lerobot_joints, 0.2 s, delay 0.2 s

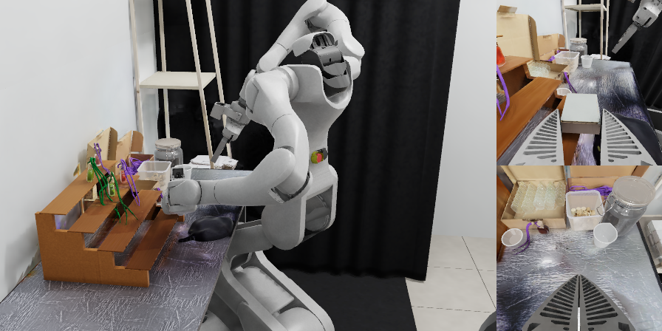R joints 47 -39 -149 -135 133 -9 -32, 208 -63 131, 40 25 -88, 54 -84 1, 0. L joints 157 28 -38 -135 -29 6 -39, 50 256 97, 70 -54 -47, -61 -79 1, 72. Base. Camera -1225 1324 831, 63 -69 -34, -74 -67 0
{"right_j1.pos": 46.7, "right_j2.pos": -39.2, "right_j3.pos": -148.8, "right_j4.pos": -134.6, "right_j5.pos": 133.2, "right_j6.pos": -8.9, "right_j7.pos": -32.4, "right_grip.pos": 0, "left_j1.pos": 156.9, "left_j2.pos": 28.3, "left_j3.pos": -37.8, "left_j4.pos": -135.2, "left_j5.pos": -29.2, "left_j6.pos": 5.6, "left_j7.pos": -38.7, "left_grip.pos": 60, "forward.pos": 0.0, "left.pos": 0.0, "turn_left.pos": 0.0}

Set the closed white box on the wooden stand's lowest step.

{"right_j1.pos": 46.7, "right_j2.pos": -39.2, "right_j3.pos": -148.8, "right_j4.pos": -134.6, "right_j5.pos": 133.2, "right_j6.pos": -8.9, "right_j7.pos": -32.4, "right_grip.pos": 0, "left_j1.pos": 154.1, "left_j2.pos": 29.2, "left_j3.pos": -36.2, "left_j4.pos": -134.5, "left_j5.pos": -29.1, "left_j6.pos": 7.6, "left_j7.pos": -36.9, "left_grip.pos": 57, "forward.pos": 0.0, "left.pos": 0.0, "turn_left.pos": 0.0}
